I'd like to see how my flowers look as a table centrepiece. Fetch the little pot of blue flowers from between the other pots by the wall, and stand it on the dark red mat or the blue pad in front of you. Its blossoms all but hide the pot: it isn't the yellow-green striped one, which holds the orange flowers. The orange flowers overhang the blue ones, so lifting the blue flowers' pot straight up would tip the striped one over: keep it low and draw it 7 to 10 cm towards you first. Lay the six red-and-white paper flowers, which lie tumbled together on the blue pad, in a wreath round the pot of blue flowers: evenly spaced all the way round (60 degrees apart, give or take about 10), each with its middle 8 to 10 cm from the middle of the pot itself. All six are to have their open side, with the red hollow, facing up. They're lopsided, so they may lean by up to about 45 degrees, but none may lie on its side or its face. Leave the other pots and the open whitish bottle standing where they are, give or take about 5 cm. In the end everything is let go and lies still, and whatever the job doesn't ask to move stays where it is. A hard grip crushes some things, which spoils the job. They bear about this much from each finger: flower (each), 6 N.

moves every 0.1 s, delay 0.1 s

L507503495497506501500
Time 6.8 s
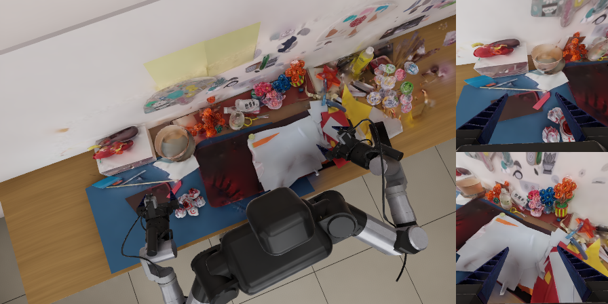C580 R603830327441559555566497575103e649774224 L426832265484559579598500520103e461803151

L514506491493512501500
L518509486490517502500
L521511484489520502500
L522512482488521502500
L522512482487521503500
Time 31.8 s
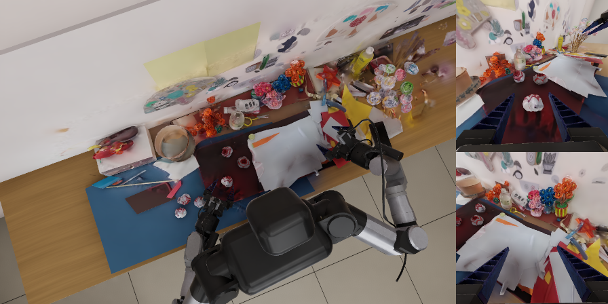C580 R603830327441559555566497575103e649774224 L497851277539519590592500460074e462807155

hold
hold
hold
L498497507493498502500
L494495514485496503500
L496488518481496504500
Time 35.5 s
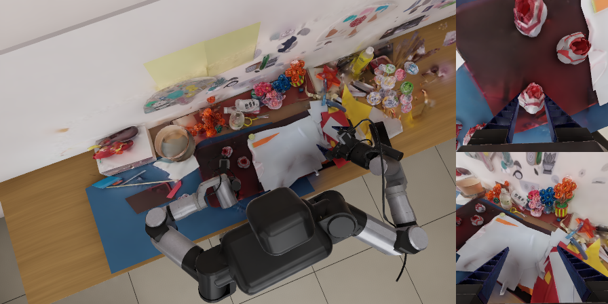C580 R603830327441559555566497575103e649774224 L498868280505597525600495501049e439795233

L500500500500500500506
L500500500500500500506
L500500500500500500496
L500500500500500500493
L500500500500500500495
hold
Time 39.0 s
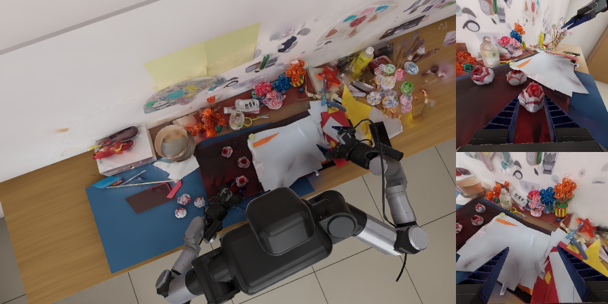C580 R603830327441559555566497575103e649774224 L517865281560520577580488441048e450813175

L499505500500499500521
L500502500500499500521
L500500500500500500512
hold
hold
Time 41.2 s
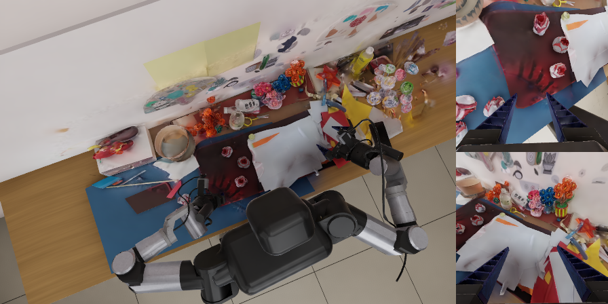C580 R603830327441559555566497575103e649774224 L483854263524592531595472511057e419772202

L473499495476489504500
L472500495476489504500
L472502494475489504500
L474503494476489504500
L475504493477489503500
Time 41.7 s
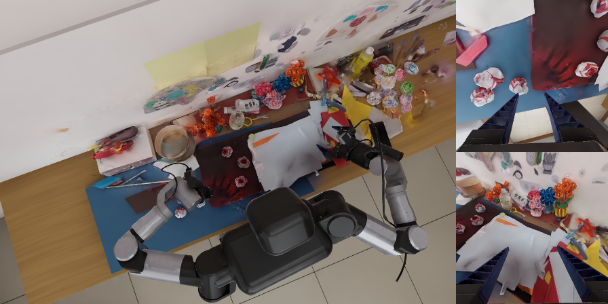C580 R603830327441559555566497575103e649774224 L470855259516599494592488537057e421771214

L481503494483492502500
L488503498489495502500
L496501499495498501500
hold
hold
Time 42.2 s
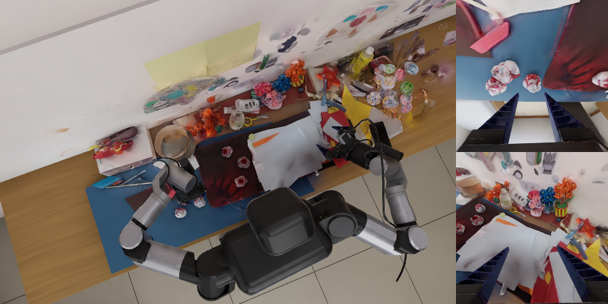C580 R603830327441559555566497575103e649774224 L465856257514596477589497546057e423773221

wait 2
L502509497
L503517495
L504522493
L504523494
L504522494
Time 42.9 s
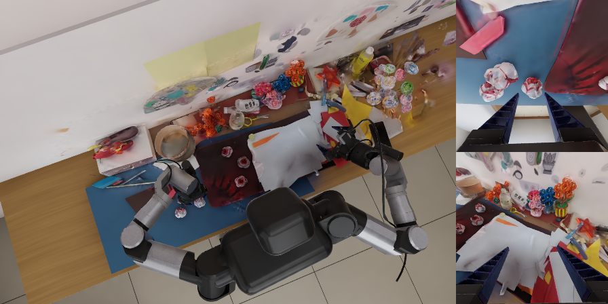C580 R603830327441559555566497575103e649774224 L466863255514596478589497546057e424776221

L504520494
L502514496
L501510497
L500505499500500500487
L501502499499500499487
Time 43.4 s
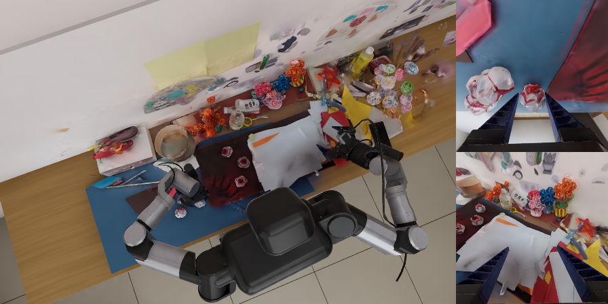C580 R603830327441559555566497575103e649774224 L467869254515596477589497546051e424779221

L500501500500500500493
hold
hold
hold
hold
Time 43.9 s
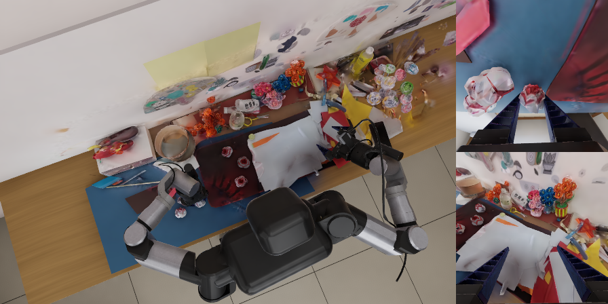C580 R603830327441559555566497575103e649774224 L467870254515596477589497546045e424779220

L499490501
L499480503
L500474512506502501500
L502474518512504502500
L504480525519507503500
L506485530524508504500
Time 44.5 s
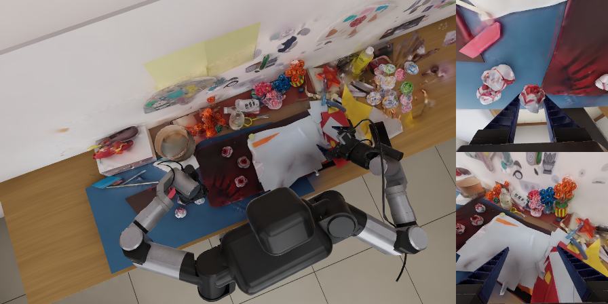C580 R603830327441559555566497575103e649774224 L467859261511599492591493540045e422774218

L509487530525509504500
L510489529524509504500
L510491529524509504500e498508486
L510493528524509504500e499513484
L510495527524509504500
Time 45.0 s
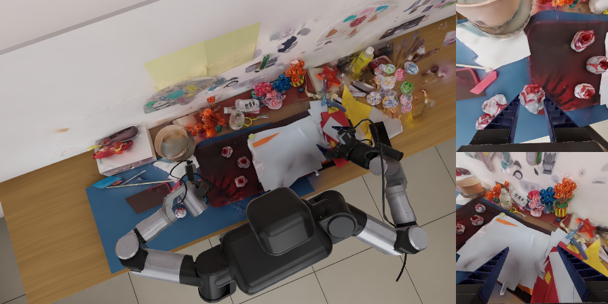C580 R603830327441559555566497575103e649774224 L471854278504593537597488521045e421775211

L509497528524509504500
L509500526524508504500
L510501526524508504500
L511504525523509504500
L508506526523508504500
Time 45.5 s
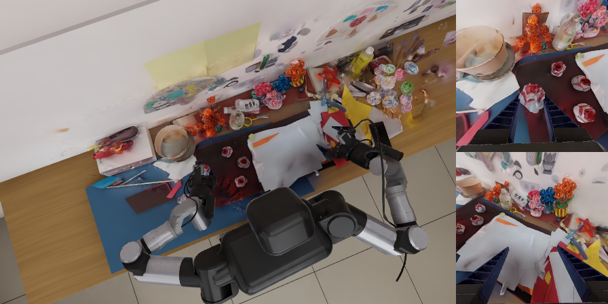C580 R603830327441559555566497575103e649774224 L475852296507562578600493497045e425788201

L507509525522507504500e519538475
L506511525522507504500e525542475
L502509519516504503500
L498509511509502502500
L499502507505501501500
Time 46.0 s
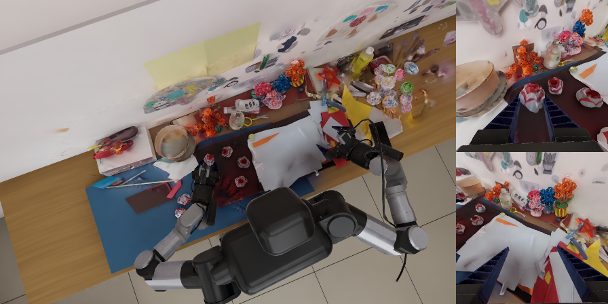C580 R603830327441559555566497575103e649774224 L479854306513537592599501486045e432801193

L498503501
hold
hold
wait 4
L499510501
L499521500
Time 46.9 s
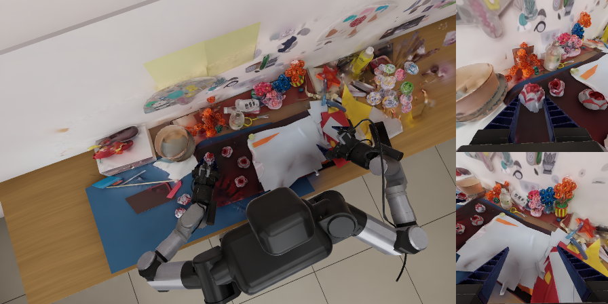C580 R603830327441559555566497575103e649774224 L478857307513536593599502486045e435804192

L499526498
L499525499
L499517500
L499511499
L499504500500500500515
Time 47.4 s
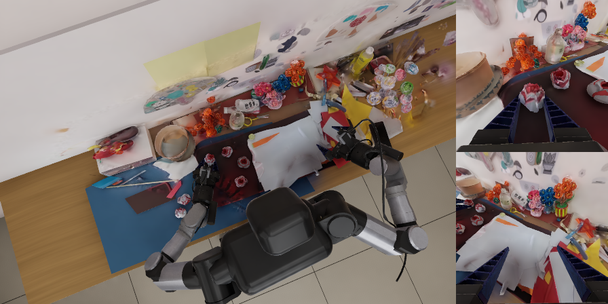C580 R603830327441559555566497575103e649774224 L478866307512536592599502486045e439809191

L500501500500500500515
L500500500500500500509
hold
hold
hold
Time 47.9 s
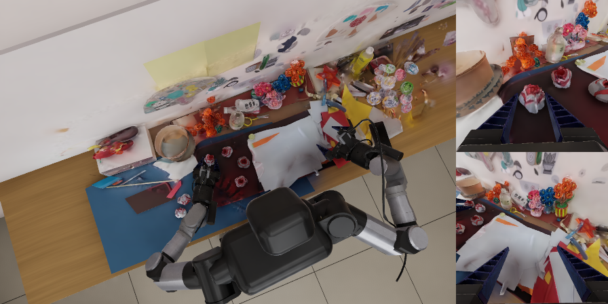C580 R603830327441559555566497575103e649774224 L478865306512536592599502486060e437806190

L500490495
L499480490
L496476482496499499500
L493476477491498498500
L488480473484496497500
L485485469478494495500
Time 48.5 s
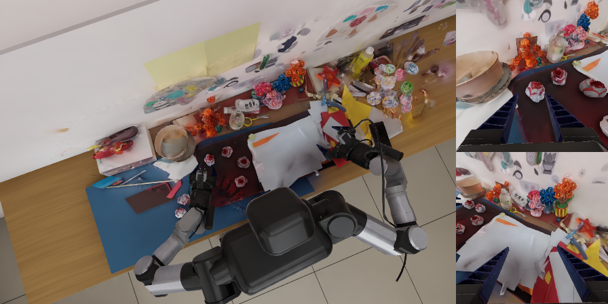C580 R603830327441559555566497575103e649774224 L473857296509550586600497492060e429795190

L483488467476493495500
L482489468476493496500e482455510
L481491468476493496500e487458508
L479491469476492496500
L478493469476492496500
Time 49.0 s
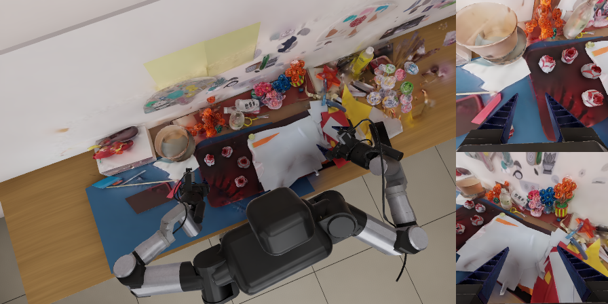C580 R603830327441559555566497575103e649774224 L462854275505586551598487513060e419771195

L477494470476492496500
L475497470476491497500
L475498471476491497500
L475501469475491496500
L475502469475491496500
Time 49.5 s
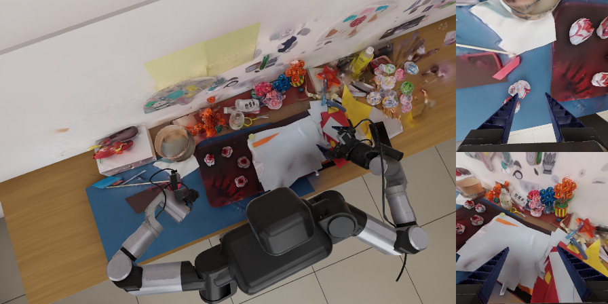C580 R603830327441559555566497575103e649774224 L451854257509599507594490533060e418763200

L477504469476491496500
L479505470477491496500
L484504479483493497500e502514509
L490502487489496498500e502512506
L496501494495498499500
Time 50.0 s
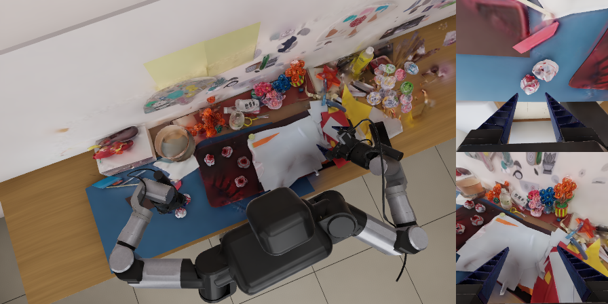C580 R603830327441559555566497575103e649774224 L444856246515596478589497545060e418765205

L499500498
L500500500
hold
L502509497
L503518495
L504523492
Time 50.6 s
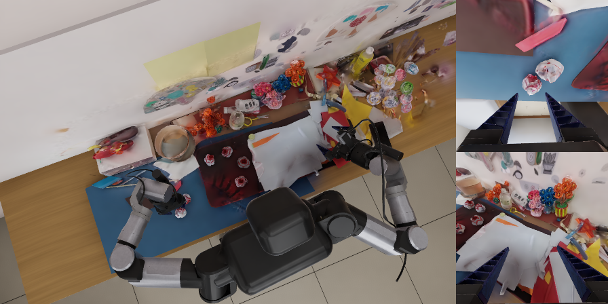C580 R603830327441559555566497575103e649774224 L444861244515596477589497545060e419769205

L504522493
L504521494
L503520495
L502514495
L501509496
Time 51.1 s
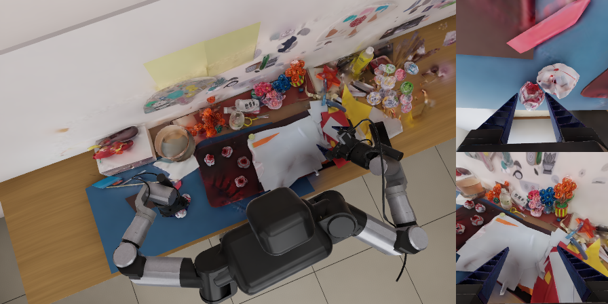C580 R603830327441559555566497575103e649774224 L445869242515596477589497546060e419773205

L501505499500500500489
L501502500500500500489
L500500500500500500494
hold
hold
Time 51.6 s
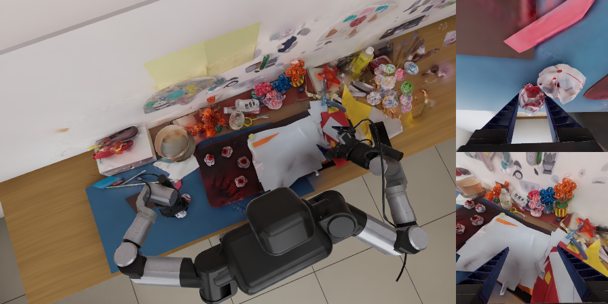C580 R603830327441559555566497575103e649774224 L446870241515596477589497546050e419771204

hold
L499489501
L499479503501500500500
L505468508506504497500
L512462510510507494500
L521468515517510491500
L528477517522512489500
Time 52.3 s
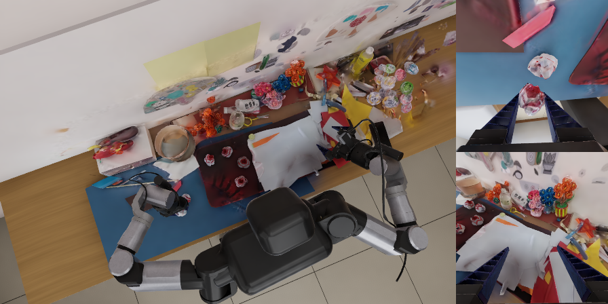C580 R603830327441559555566497575103e649774224 L452855247523597494592480533050e418763197

L532488514524511488500
L533495515526510488500
L534500513526509490500
L533501513527507491500
L533501513528504492500
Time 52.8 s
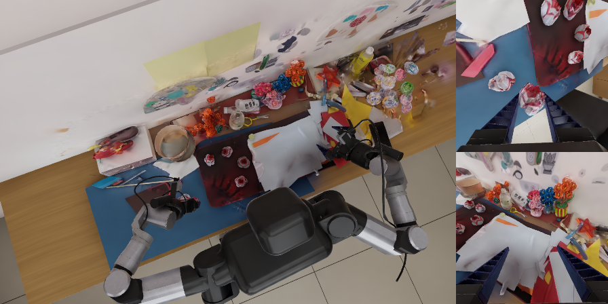C580 R603830327441559555566497575103e649774224 L467852256541586531590456502050e419758185

L532502512528502494500e504510480
L534501512528500496500e506525478
L535500513528498497500
L538499516531496500500e537575441
L539499518534493502500e561589430
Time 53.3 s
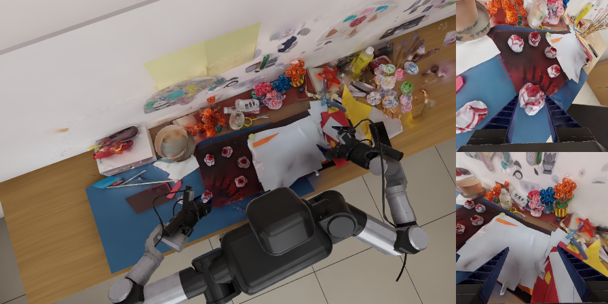C580 R603830327441559555566497575103e649774224 L483853264546560566588457478050e428771171

L532501519533489506500e585587431
L526507514527487507500e592567451
L519506510518490506500
L513507505511493504500
L506503503505497502500
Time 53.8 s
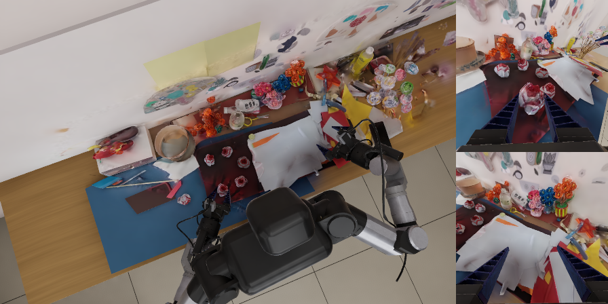C580 R603830327441559555566497575103e649774224 L496854272528527592595479478050e457800151

L502503500
hold
hold
hold
L500510500
L500521500
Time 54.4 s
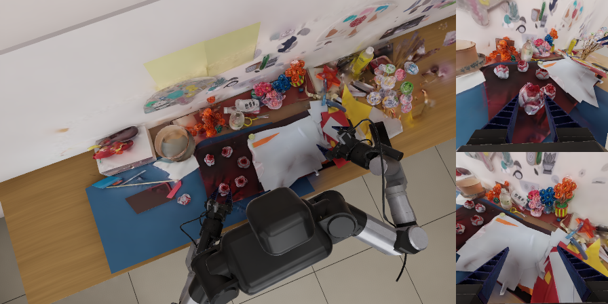C580 R603830327441559555566497575103e649774224 L496857272527527592595479478050e461803152

L500526500
L500524501
L501517500
L501511500
L500504500500500500515
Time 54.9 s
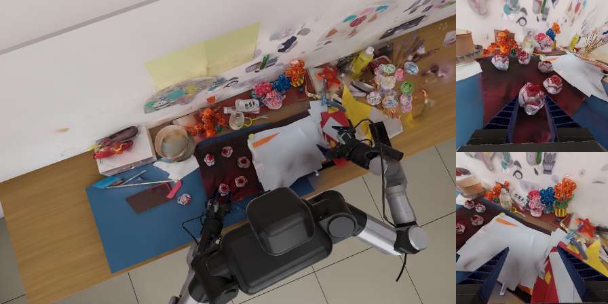C580 R603830327441559555566497575103e649774224 L496865272527527592595479478053e460806155

L500501500500500500515
L501500500500500500509
L500501500
hold
hold
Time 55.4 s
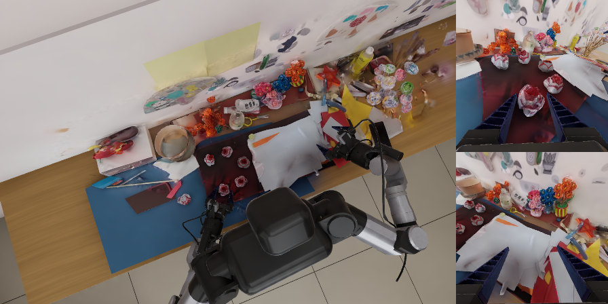C580 R603830327441559555566497575103e649774224 L496866272527527592595479478065e459805154

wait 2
L497491495
L494482491
L490478489501504503500
L488477489501507506500
L485482492501514511500
L484487495502520514500
